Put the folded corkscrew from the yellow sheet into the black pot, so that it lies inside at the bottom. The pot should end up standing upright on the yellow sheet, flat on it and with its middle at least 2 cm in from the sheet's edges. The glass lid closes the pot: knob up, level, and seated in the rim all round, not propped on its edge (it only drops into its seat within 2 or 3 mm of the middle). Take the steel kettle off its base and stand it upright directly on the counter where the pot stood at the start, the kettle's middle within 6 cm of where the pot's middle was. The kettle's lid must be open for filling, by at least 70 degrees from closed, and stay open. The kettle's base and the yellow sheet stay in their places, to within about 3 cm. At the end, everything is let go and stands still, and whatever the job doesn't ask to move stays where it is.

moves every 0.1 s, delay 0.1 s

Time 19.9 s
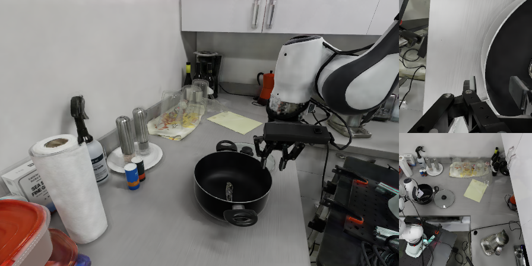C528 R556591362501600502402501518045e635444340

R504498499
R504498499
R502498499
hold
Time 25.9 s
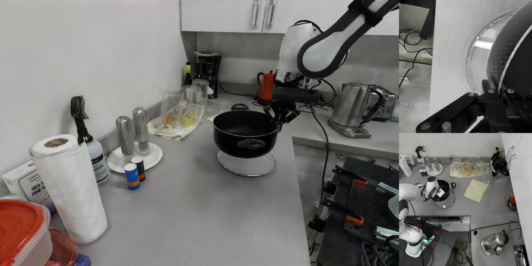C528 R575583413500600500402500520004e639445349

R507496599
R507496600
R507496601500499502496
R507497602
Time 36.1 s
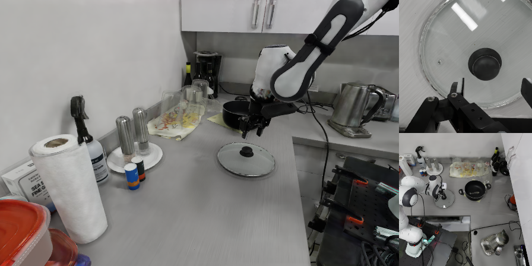C528 R554597418495599509410499456070e620453360

R497502503
R497502503
R497502502
R497501502
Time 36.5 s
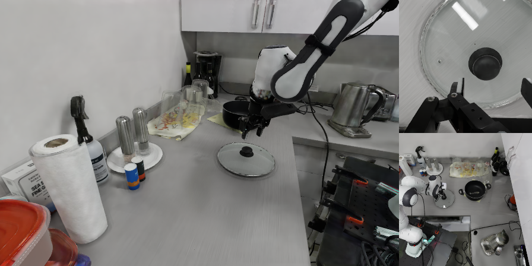C528 R554598418495599510410500456070e620453360

R498501502
hold
hold
hold
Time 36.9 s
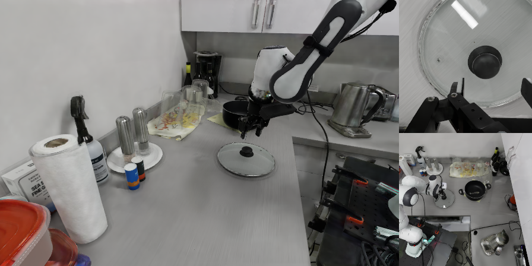C528 R553598419495599510410500456070e619454361

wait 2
R500507500
R500515501
R499528502
R498539504
R498540505
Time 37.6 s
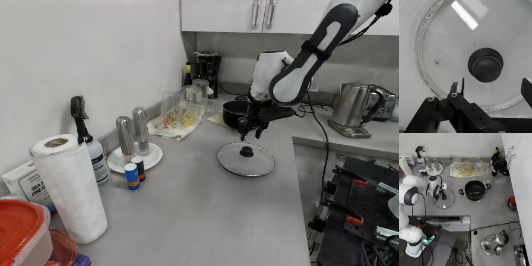C528 R553603419495599510410500456070e616456363

R498538506
R498530506
R498523507
R498513506
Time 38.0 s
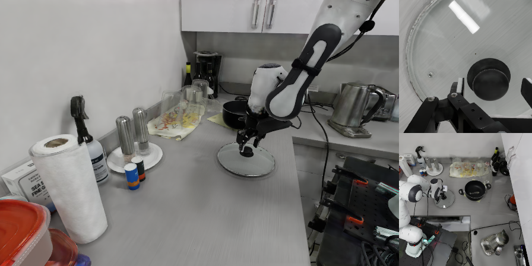C528 R553614419495599509410500456070e610461367

R499506506
R500501505
R501499504
R501499504
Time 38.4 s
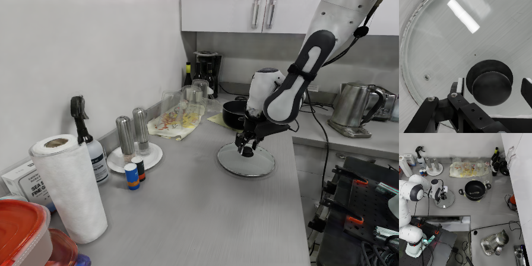C528 R552615419495599509410500456070e608463368

R502499503
R502499503
hold
hold
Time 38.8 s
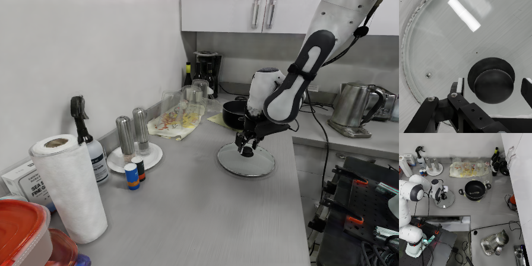C528 R553615420495599510410500456070e609463368

hold
hold
hold
R500500499500500500460
R500500499500500500460
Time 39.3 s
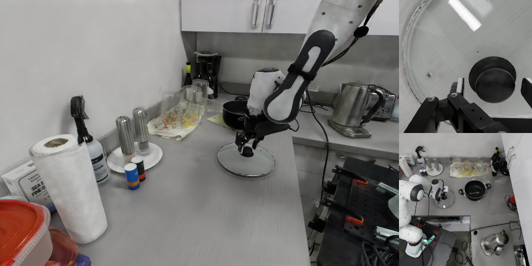C528 R553615421495599510410500457068e609463368

R500500499500500500460
R500500499500500500460
R500500498500500500460
R500500498500500500460
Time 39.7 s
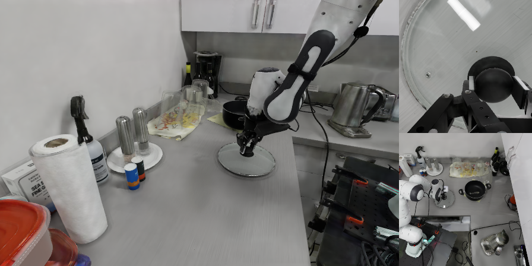C528 R553615421495599510410500456046e609463368

R500500498500500500460
R500500498500500500460
hold
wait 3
R500490498
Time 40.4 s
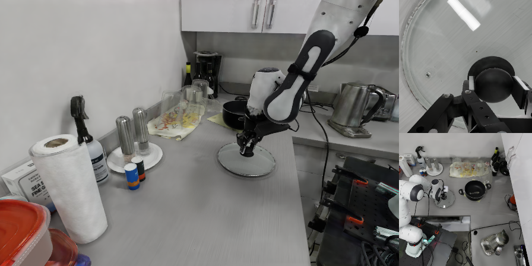C528 R552615421495599510410500457046e609463368

R501480499
R501457499
R501435500
R501411503
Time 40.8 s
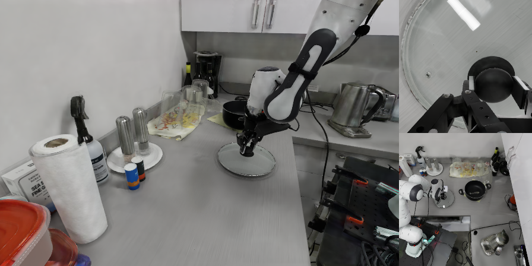C528 R552612420496599510410500456046e612460366

R503396504
R507396518
R512403532
R515429555
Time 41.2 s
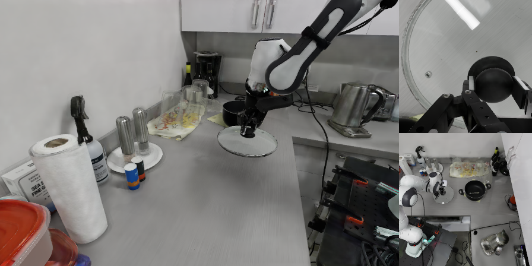C528 R551586423495599510410500457046e622452359

R516453575
R515476589
R513492596
R509501599
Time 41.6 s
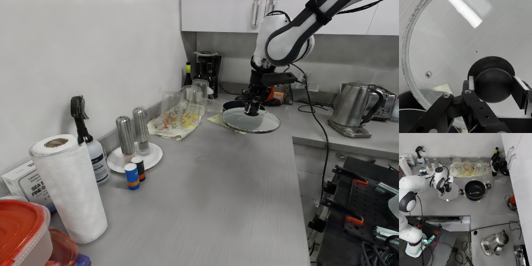C528 R557575443494599510409499458046e626451361

R505504601
R503504602
R503502602
R504501603
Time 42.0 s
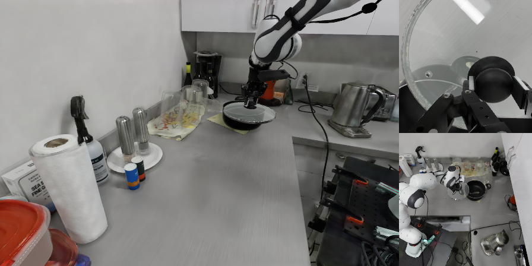C528 R561579469495599510409500458046e620460374

R505500604
R505500600
R504499597
R502498581
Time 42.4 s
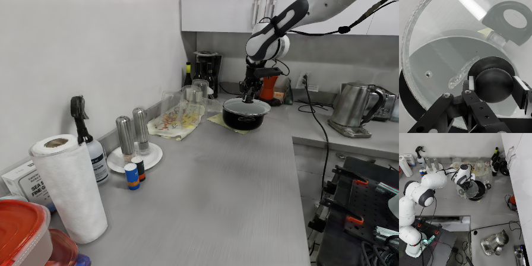C528 R564581494496599510409501458046e616473387

R501497568
R499495547
R498492531
R498490520
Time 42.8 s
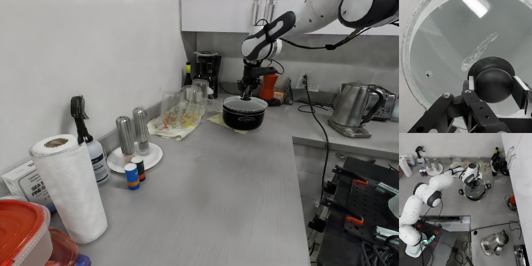C528 R565583508497599510410501457046e614484396

R499488514
R500486513
R500485511
R499488508
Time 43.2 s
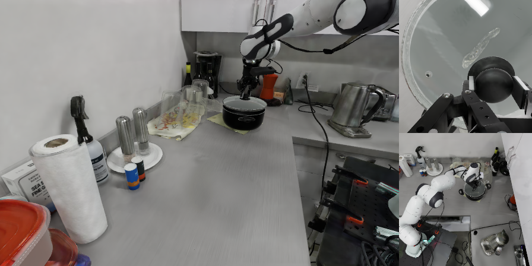C528 R565582510496600509410500457046e615487398

R498493503
R498498499
R499502497
R500502497
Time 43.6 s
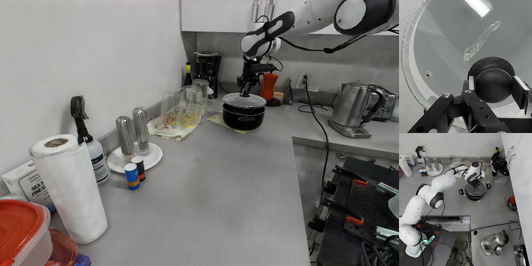C528 R564580511494599510410499456046e615488399

R501502498
R501501499
hold
hold
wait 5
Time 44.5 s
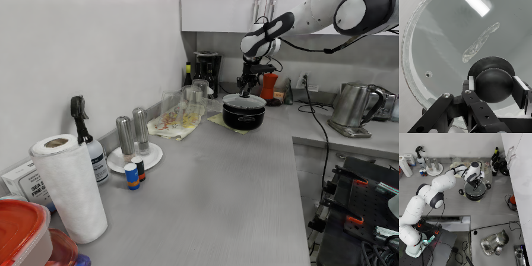C528 R564581511495599509410499456046e615488399

R501499500
R502498500
R504504500499501499490
R507510500497500498490
R506515499497500498490
R505519500
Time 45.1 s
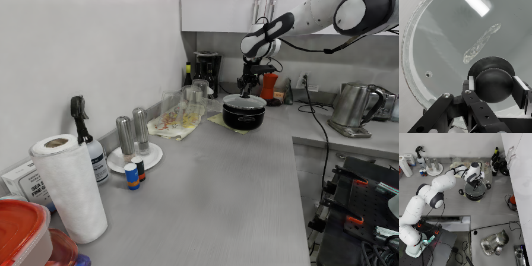C528 R565582511496600509410500456046e615488399

R503516501
R502512502
R501506503
R500503504
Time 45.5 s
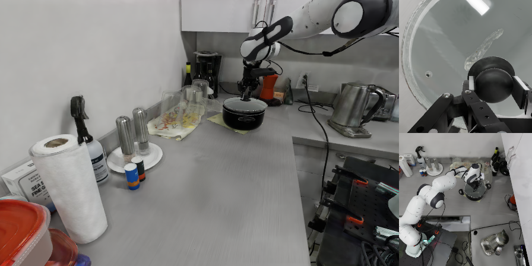C528 R566586510497600507410500457046e615489399

R500502504
R500502504
R500502504
R500501504
R500501503
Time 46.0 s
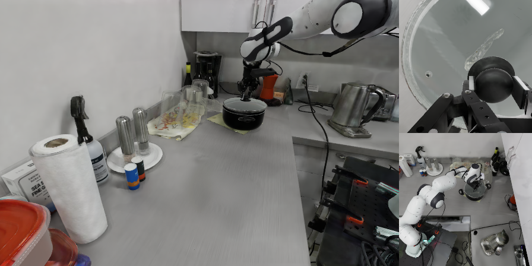C528 R566586511497600507410500457046e615490400

hold
hold
hold
hold
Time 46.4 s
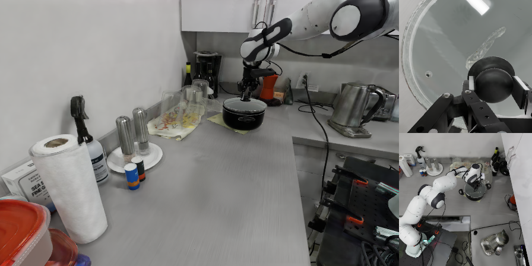C528 R566586511497600507410500456046e615491400

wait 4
R499503499
R498505499
R498507499
R498508500
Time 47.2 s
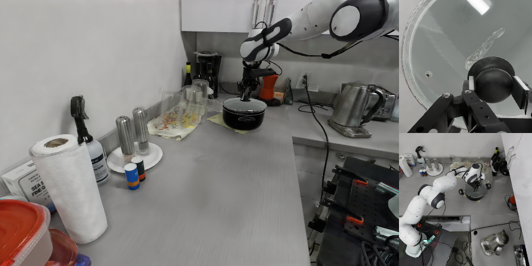C528 R566587511497600507410500456046e615491400

R498507502
R497506504
R497505505502501501490
R498506505503501502490
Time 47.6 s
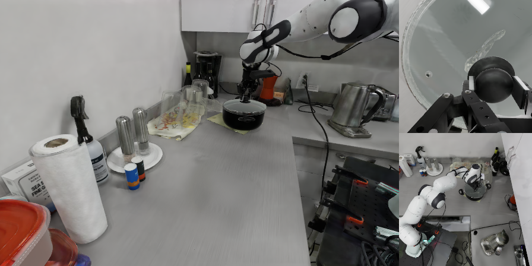C528 R566589511497600506410500456046e615492401

R498507503504501502490
R499507502504501502490
R499506500503501502490
R500505498
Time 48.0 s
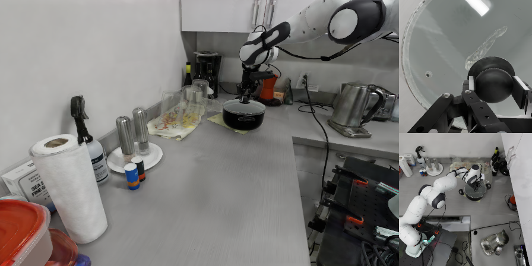C528 R565590512496600508410500456046e614493401

R500504498
R500503498
R500503498
R500503498
R500502498
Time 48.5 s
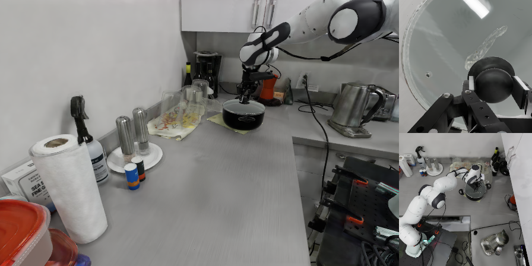C528 R565590512496599509410500456046e615492401

R501502498
R501502497
R501502497
R500502497
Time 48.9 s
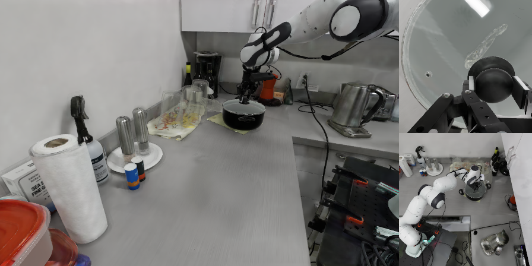C528 R565590512495599511410500456046e615491400

R500502497
R500502497
R500502497
R500502497499500499522
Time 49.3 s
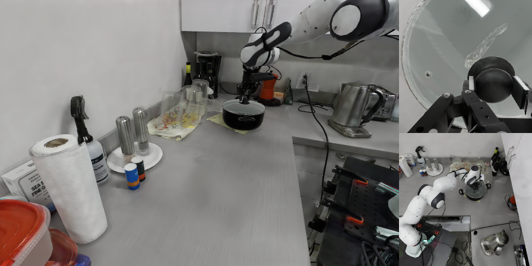C528 R565590512495599511410500456046e615491400

R500502497499500499522
R500502497499500499522
R500501498499500499515
R500499500499500499506
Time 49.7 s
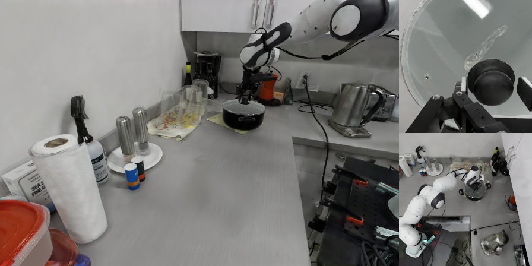C528 R565591511495599510410500456068e615491400

R500498501
R500498502
R500498503
R500498503
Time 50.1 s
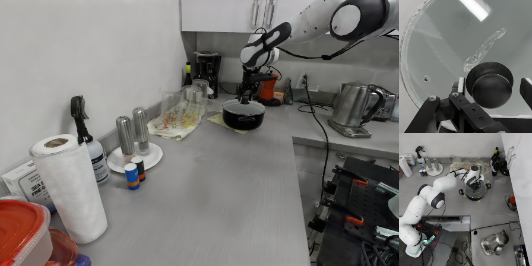C528 R565591511495599509410500456068e615491400

R500499503
R501500503
R501501502
R502492501
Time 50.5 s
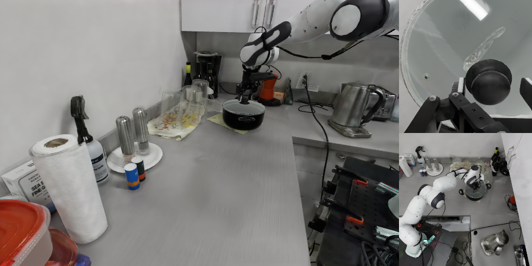C528 R565590511495599509410500456068e615491400

R502482501
R506460499
R510440496
R532435492501514503460
